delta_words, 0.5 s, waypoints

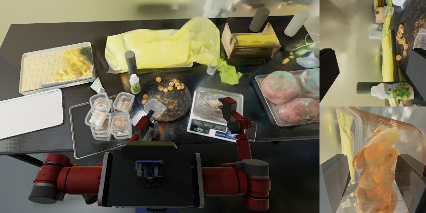R 424 1155 650, -26 55 80, 17 84 -52, 46. L -45 1113 537, 53 1 85, -1 100 -1, 70. Camera 1313, 0 88 47, 100 0 0

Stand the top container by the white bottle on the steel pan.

R tipaway 0 open 13 L close 1
